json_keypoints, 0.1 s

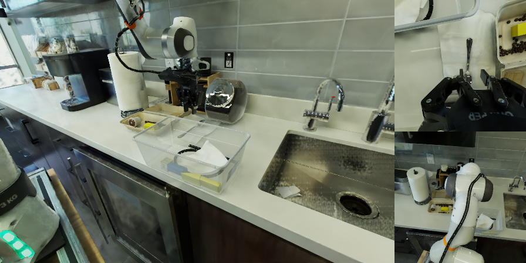R 612 138 99, -2 -1 -100, -3 100 -1, 46. Camera 90 -444 407, 61 64 -47, 70 -71 -6
{"arm": {"points": [615.0, 139.3, 219.4, 613.3, 105.2, 99.8, 611.2, 170.8, 99.1]}}

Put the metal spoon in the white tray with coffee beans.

{"arm": {"points": [630.0, 149.4, 215.5, 629.9, 116.0, 95.7, 629.0, 181.7, 95.4]}}
